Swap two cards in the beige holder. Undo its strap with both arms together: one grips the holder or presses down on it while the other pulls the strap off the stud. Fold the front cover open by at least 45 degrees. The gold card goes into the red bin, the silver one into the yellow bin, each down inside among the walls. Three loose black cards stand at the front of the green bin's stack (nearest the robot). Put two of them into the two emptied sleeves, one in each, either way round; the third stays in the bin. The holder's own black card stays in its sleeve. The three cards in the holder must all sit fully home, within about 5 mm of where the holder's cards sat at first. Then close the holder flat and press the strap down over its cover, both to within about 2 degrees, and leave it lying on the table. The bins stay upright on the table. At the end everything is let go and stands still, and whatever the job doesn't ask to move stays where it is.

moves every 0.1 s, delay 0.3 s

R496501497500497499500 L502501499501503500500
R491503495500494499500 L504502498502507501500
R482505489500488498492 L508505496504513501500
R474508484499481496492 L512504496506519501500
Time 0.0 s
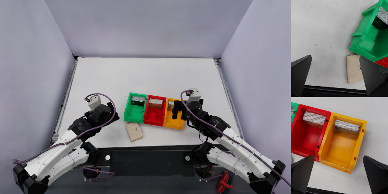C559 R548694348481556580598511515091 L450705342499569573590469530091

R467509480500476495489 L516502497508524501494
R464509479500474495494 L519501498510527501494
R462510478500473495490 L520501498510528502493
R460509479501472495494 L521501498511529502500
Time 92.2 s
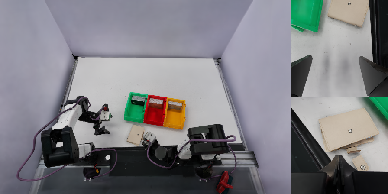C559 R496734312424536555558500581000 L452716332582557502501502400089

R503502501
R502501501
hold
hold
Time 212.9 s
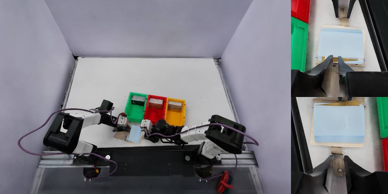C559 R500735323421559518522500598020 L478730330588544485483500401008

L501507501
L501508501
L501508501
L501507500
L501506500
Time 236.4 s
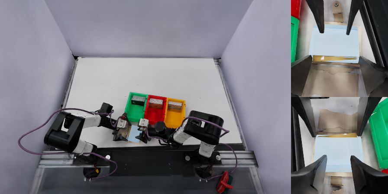C559 R487732326409535522523499597043 L477734327588545484482500402089

R505508499499500497500
R505508499499500497500
R505508499498500497500
R505508499498500497500
R505508499499500497500 L500500501
R505508499499500497500
R505508499499500497500
R505508499498500497500
R505508499499500497500
R505508499499500497500 L500500501500500500495
R505508499499500497500 L500500501500500500495
R505508499499500497500 L500500501500500500492
R505508499498500497500 L500500501500500500494
R505508499498500497500 L500500501500500500495
R505508499499500497500 L500500501500500500495
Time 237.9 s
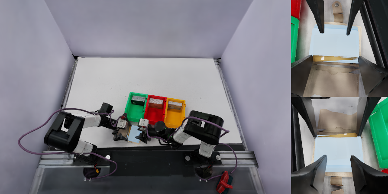C559 R487732326409535522523499597043 L477734327588545484483500402085

R505508499499500497500 L500500501500500500506
R505508499499500497500
R505508499499500497500
R505508499499500497500
R505508499498500497500
R505508499498500497500
R505508499499500497500
R505508499499500497500
R505508499499500497500
R505508499499500497500
R505508499498500497500 L500499501
R505508499498500497500 L500499502
R505508499499500497500 L500499502
R505508499499500497500 L500499503
R505508499499500497500 L500500502500501500500
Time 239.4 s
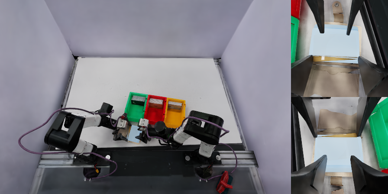C559 R487732326409535522523499597043 L477734327588544484482499402085

R505508499499500497500 L500500503
R505508499498500497500 L499500503500502500500
R505508499498500497500 L499499503
R505508499499500496500 L498499503501502500500
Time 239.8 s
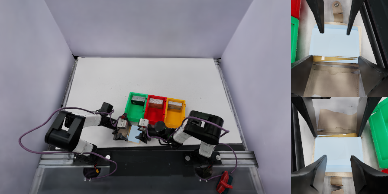C559 R487732326409535522523499597043 L477734327588545483482499402085

R505508498499500496500 L498500503
R505508499499500497500 L497499503501502499500
R504507499499500497500 L497499504
R504507499499500497500 L497499503
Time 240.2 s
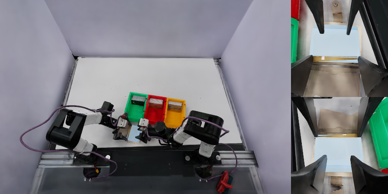C559 R487732326409535522523499597043 L477734327587545480479499402085

R505508498499500497500 L497499503
R505508499499500497500 L498499503
R505508499499500497500 L498499503
R505508499499500496500 L498499503
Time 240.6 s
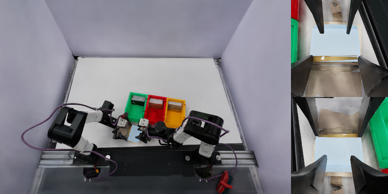C559 R487732326409535522523499597043 L477734327587545479477499403085

R505508498499500496500 L499499503
R505508499499500497500 L499499502
R504507499499500497500 L500499502
R504506499499500497500 L500499502
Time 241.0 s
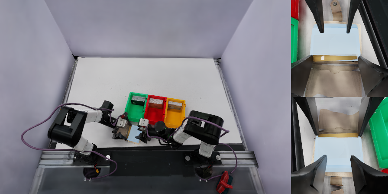C559 R487732326409535522523499597043 L476734327587545479477499403085

R504506499499500497500
R504506499
R504506499499500497500 L499499501
R504506499 L498499501500501500500
R504506499 L497499501
R504506498 L496499501
R504506498499499497500 L496500501
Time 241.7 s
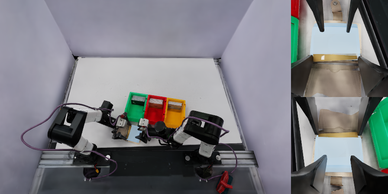C559 R487732326409535522523499597043 L476734328587545479477499403085

R504506498 L496500501500502500500
R504506498499499497500 L496500501
R504506498 L496500500
R504506497 L495499500
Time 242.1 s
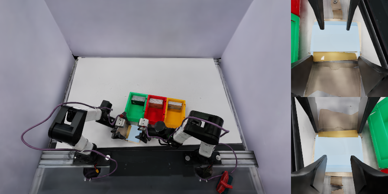C559 R487732326409535523524499597043 L475734328587544479477499403085

R504506497 L495499500501502500500
R504506497499499498500 L497500499
R504506497
R504506497499499498500
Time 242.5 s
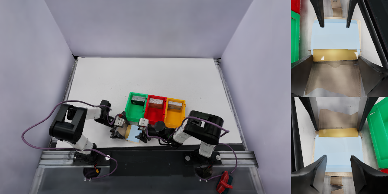C559 R487732326409535523524499597043 L473734329587544478476499403085

R504506497499499498500 L500500498
R504506497499499498500 L500500498
R504506497 L500500498
R504506497499499498500 L501500498
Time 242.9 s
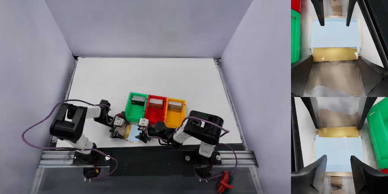C559 R487732326409535523524499597043 L473734329587544478476499403085

R504506497499499498500 L501500498
R504506497499499498500 L501500498
R504506497499499498500
R504506497499499497500 L501500498
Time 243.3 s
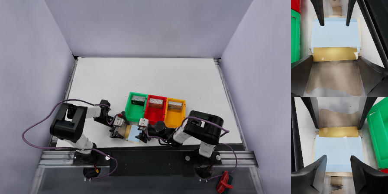C559 R487732326409535523524499597043 L473734329587544478475500403085

R504506497499499497500
R504506497499499497500 L500500499500500500514
R504506497499499498500 L500500499500500500505
R504506497499499498500
R504506497499499498500
R504506497499499498500
R504506497499499497500
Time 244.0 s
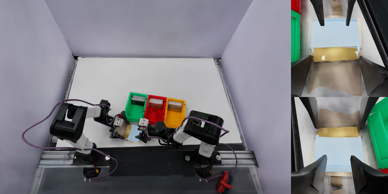C559 R487732326409535523524499597043 L473734329587544478475501403090

R504506497499499497500 L501501499499499502500
R504506497499499498500 L501502499499498504500
R504506497499499498500 L502503499500498505500
R504506497499499498500 L502505499501498506500
R504506497499499497500 L502506499501498507500
R504506497499499498500 L501506499501497507500
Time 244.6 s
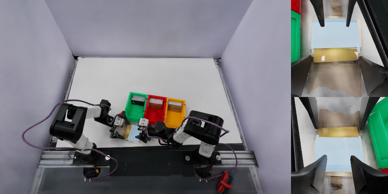C559 R487732326409535523524499597043 L473733329586546478475500403090

R504506497499499498500 L501506499501497507500
R504506497499499497500 L501506500501497507500
R504506497499499498500 L500506500501497505500
R504506497499499498500 L498507500500497504500
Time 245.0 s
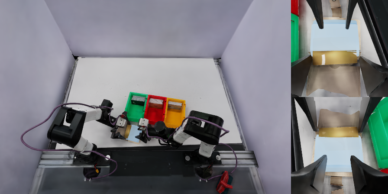C559 R487732326409535523524499597043 L475733328584550479476500403090

R504506497499499498500 L497506500500498503500
R504506497499499498500 L498505500
R504506497499499498500 L498505500
R504506497499499498500 L498504500
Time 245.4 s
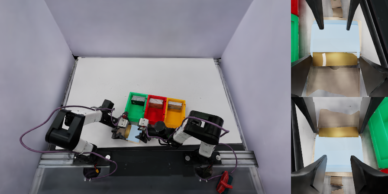C559 R487732326409535523524499597043 L475734328583552480477500403090

R504506497499499498500 L498504500
R504506497499499498500 L499502500
R504506497499499498500
R504506497499499498500
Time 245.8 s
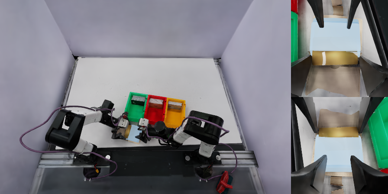C559 R487732326409535523524499597043 L475735328582554481478500402090

R504506497499499497500
R504506497499499497500 L500500499499500500495
R504506497499499498500 L500500499499500500495
R504506497499499498500
R504506497499499498500
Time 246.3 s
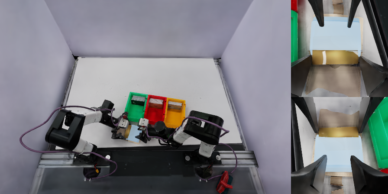C559 R487732326409535523524499597043 L475735328582554482478500402088

R504506497499499498500
R504506497499499497500
R504506497499499497500 L500500499499500500495
R504506497499499498500 L500500499499500500495
R504506497499499498500 L500500499500500500495
R504506497499499498500 L501500500500500500506
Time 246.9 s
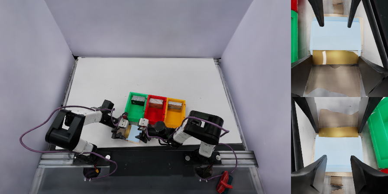C559 R487732326409535523524499597043 L475735328582554482478500402085

R504506497499499497500
R504506497499499498500
R504506497499499498500
R504506497499499498500
R504506497499499498500
R504506497499499498500
R504506497499499498500
R504506497499499498500
R504506497499499498500
R504506497 L497500500
R504506497499499498500 L494500501
R504506497499499497500 L491500502
R504506497499499498500 L490500502
R504506497499499498500 L486499503
R504506497499499498500 L482499504
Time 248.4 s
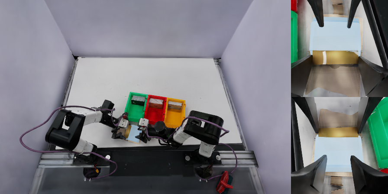C559 R487732326409535523524499597043 L474735328582554481478500403085

R504506497499499498500 L481499505
R504506497 L483498505
R504506497499499498500 L485498503
R504506497 L486498503
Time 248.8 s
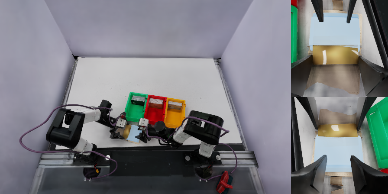C559 R487732326409535523524499597043 L472735329583553482478500402085

R504506497499499498500 L486498503
R504506497499499498500 L487497504
R504506497499499498500 L489497505
R504506497499499498500 L492496505
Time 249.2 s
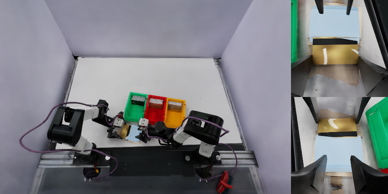C559 R487732326409535523524499597043 L467735329583553481479498402085

R504506497499499498500 L494497505
R504506497499499498500 L496497505
R504506497499499498500 L496497505
R504506497499499498500 L496497506
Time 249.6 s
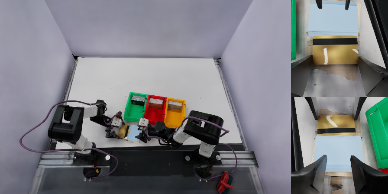C559 R487732326409535523524499597043 L466735329582553480478498402085

R504506497499499498500 L496497506
R504506497499499498500 L497497505
R504506497499499498500 L498499502
R504506497499499498500
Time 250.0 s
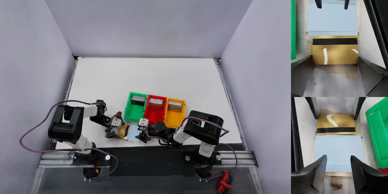C559 R487732326409535523524499597043 L465735330582554481478499403085

R504506497499499498500
R504506497499499498500
R504506497499499498500
R504506497499499498500
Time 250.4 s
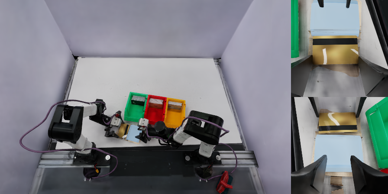C559 R487732326409535523524499597043 L465735330582554481477500403085

R502502498 L500497500
R500498500500500500500 L500494500
R500490500 L500490500
R500483500 L500487501
R501475500 L500483501
R501468500 L500479500
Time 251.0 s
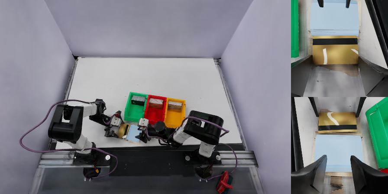C559 R487732326409536523524499597043 L465734330582554480477499403085

R501454500501499504500 L499476499
R499440501503499507500 L499474498
R498428504504499511500 L499472498
R497424505505499512500 L499471496
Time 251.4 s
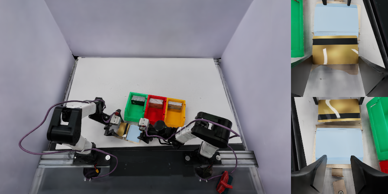C559 R491732325413544522525500597043 L465730331582554481477499403085

R498435506503500512500 L500470496
R499447507501500511500 L501470495
R498456508496504513500 L503470496
R496457508491506516500 L505470496
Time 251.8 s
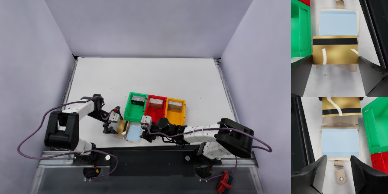C559 R494720324414545522525500597043 L464722332582554481478501403085

R494453508488509521500 L511475497499499497500
R494449509486510524500 L516480497499498494500
R495449509485511525500 L522484498499498491500
R497452508483512525500 L526484502500497488500
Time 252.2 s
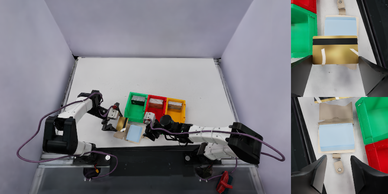C559 R499718326417549525534509594043 L465713334582554483478503402085

R500456507483512524500 L534485507501497485500
R502460507482511524500 L539486509502496482500
R503461507482511523496 L543488509502496481500
R502461507483511523500 L543487511503496480500
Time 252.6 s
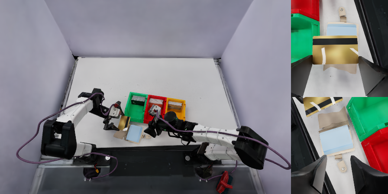C559 R502712329416545531547530583043 L469710334585551484480503402085

R502460506484511523500 L543484514504496480500
R503461506484511523500 L542481515505497480500
R504461507484511523500 L540480514505497481500
R504462508484511522500 L538478513506498482500
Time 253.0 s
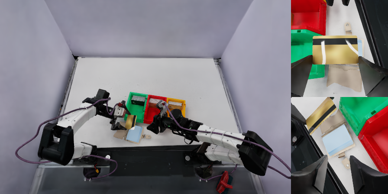C559 R506710331417544535555548568040 L478710335590542487484505401085

R504462507484511522500 L534478511506499483500
R504462507485511522500 L531479510506499484500
R505463506485511521500 L526483508505499486500
R505464507485511521500 L523485505505499488500
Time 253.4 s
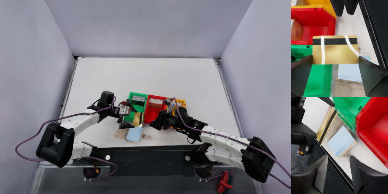C559 R511707334420543541559568544040 L490708339595529492489509401085

R504465506487509520495 L520485505506499490500
R502466506490508519495 L517487505506499491500
R494469506496504516500 L512490503505499493500
R487471507502500514500 L508493501504499495500
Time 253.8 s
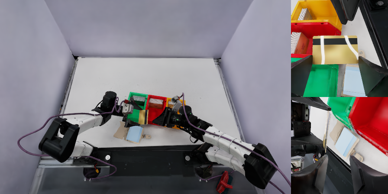C559 R515705336422545545557580518039 L496706341598520493491511401085

R481474509506498512500 L505493499504499496500
R477473512508498512500 L504494498504500497500
R478466513511498514500 L503496497503500497500
R476460514514498515500 L503497496503500497500
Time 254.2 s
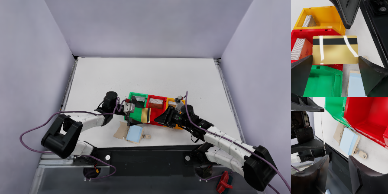C559 R516706337424547544555583505035 L498705342598517494492513401085

R476457516515498515500 L503497497503500498500
R476458516515498515500 L503495500503500498500
R478458516515498514500 L502494502503500498500
R478455517516498515500 L501495502
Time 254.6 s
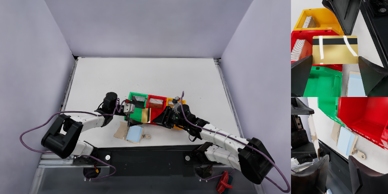C559 R513710337424550542556583502035 L498705341599516494492513401085

R477453517516499515500 L500497501
R476453517516498515500
R476453517516499515500
R478451517516499516495
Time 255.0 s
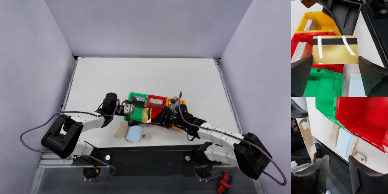C559 R512712338425551541557582501035 L499704342599514495493516402085

R480451516515499516495
R482450515515499516492
R483451514515498515492
R483451514515498515492
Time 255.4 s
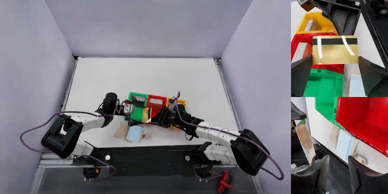C559 R510713339425551541557582502031 L499703342599514495493516402085

R483451514515498515492
R484454512514498514492
R488463509512499512492
R492472506509499509492
